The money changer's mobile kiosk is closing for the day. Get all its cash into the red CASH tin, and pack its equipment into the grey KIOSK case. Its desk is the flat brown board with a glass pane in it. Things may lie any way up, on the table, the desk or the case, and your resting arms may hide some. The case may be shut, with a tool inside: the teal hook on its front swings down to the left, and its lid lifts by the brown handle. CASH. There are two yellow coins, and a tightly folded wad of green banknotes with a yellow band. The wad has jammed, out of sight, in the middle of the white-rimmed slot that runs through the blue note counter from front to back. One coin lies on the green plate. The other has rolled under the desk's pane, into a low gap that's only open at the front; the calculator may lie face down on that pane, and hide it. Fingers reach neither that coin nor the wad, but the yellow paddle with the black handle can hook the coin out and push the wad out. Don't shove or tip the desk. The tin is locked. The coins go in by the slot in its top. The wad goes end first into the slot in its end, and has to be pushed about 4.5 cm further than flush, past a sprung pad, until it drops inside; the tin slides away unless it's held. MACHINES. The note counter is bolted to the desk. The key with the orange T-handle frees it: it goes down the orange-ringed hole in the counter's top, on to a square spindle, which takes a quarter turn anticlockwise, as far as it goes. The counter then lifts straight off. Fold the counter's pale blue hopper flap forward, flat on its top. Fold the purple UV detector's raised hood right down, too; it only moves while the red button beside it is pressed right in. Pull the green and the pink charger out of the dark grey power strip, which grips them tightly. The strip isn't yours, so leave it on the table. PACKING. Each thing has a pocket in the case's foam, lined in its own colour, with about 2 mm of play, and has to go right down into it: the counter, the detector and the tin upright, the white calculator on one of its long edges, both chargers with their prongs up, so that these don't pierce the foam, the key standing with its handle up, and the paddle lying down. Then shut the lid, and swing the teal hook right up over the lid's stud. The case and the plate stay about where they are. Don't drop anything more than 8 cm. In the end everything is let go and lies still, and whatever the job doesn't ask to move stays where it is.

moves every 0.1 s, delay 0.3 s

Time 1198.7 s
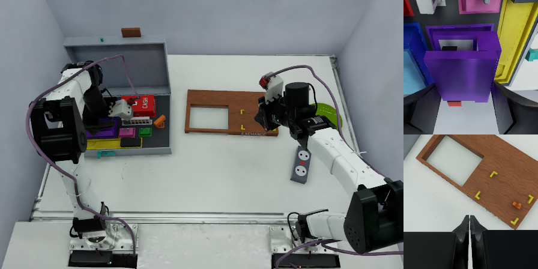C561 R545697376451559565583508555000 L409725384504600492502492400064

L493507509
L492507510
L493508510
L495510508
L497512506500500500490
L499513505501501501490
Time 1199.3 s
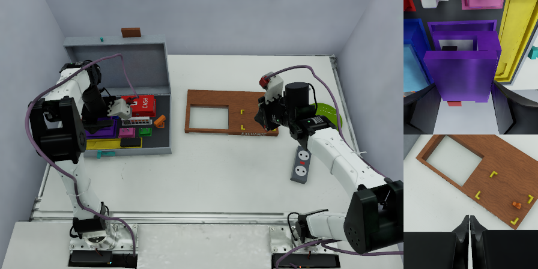C561 R545697376451559565583508555000 L408724385504600493502493400064

L500515504504501503490
L502516501506500504490
L502512501507500505490
L499508502506499505490
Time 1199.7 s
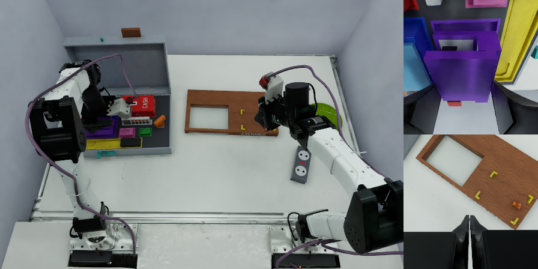C561 R545697376451559565583508555000 L407726385504600493502493400064

L500509501502499504490
L500509501500499503490
L500506501500499503490
L499505501500499503490
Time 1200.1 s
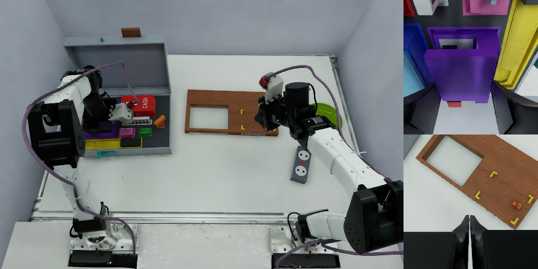C561 R545697376451559565583508555000 L408728385503600500502500400064

L499504501500500503490
L499503501499500503490
L499503501
L499503501
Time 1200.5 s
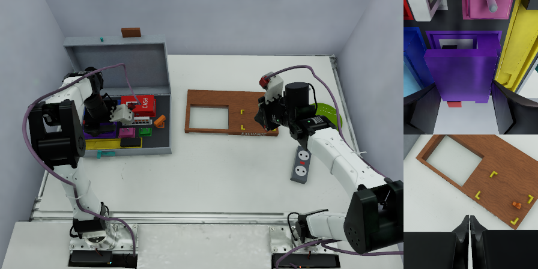C561 R545697376451559565583508555000 L408729385503600500502500400064

L499503501
L499503501
L499503501
L499503501
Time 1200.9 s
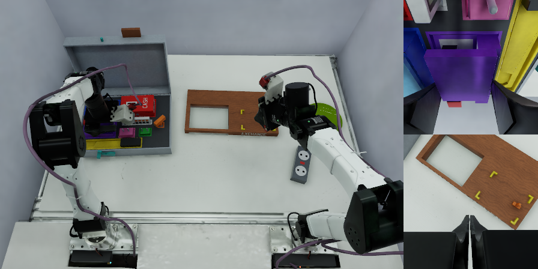C561 R545697376451559565583508555000 L408729385500600500502500400064

L500503501
L500503501
L500502501
L500502501
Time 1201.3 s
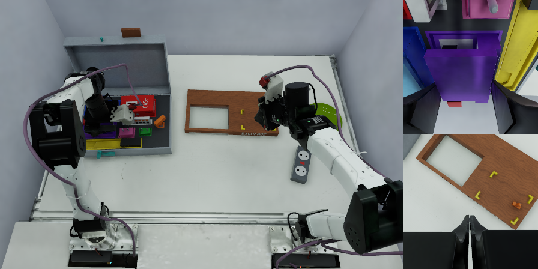C561 R545697376451559565583508555000 L408729385500600500502500400064

L500502501500500500514
L500502501500500500512
L500502501500500500511
hold
L501499502
L501499502
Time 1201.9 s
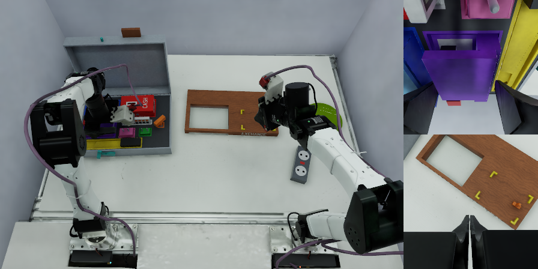C561 R545697376451559565583508555000 L408730384499600499502499400076

L501496502
L501494502
L501486501
L501479500
L503465500501498498500
L505453502503496497500
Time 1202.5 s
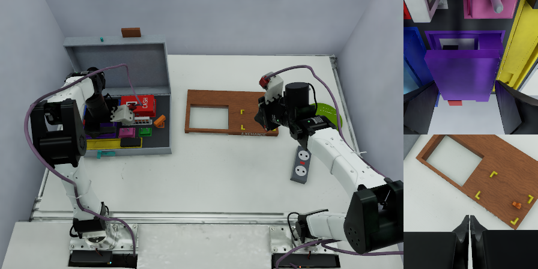C561 R545697376451559565583508555000 L408729385499600500502500400076

L510440508506491494509
L516432511509487490509
L521430511510484487507
L524433509510482485500
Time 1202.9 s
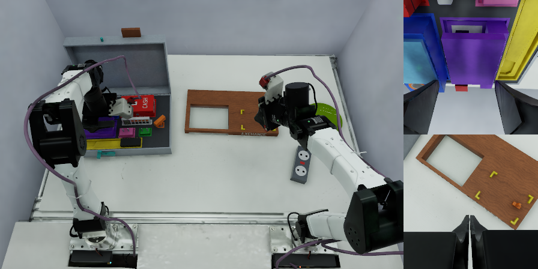C561 R545697376451559565583508555000 L408720389499600503505503400078

L526445507509481484500
L526455508509480483500
L526466510509480483500
L526471513509480483500
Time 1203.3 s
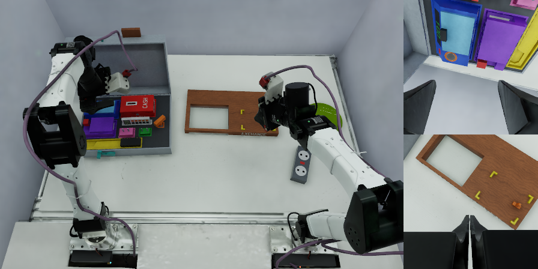C561 R545697376451559565583508555000 L412699397507598518521516404084

L526472518511480483500
L525471522512480483500
L524471525514479483500
L523469529515479483500
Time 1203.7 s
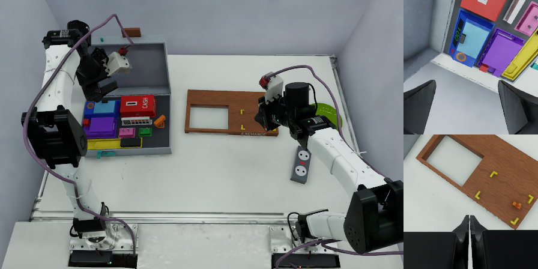C561 R545697376451559565583508555000 L417690401515595529541521411084

L523469531516479483500
L523466532517480483500
L523466534517480484500
L522464534517480484500
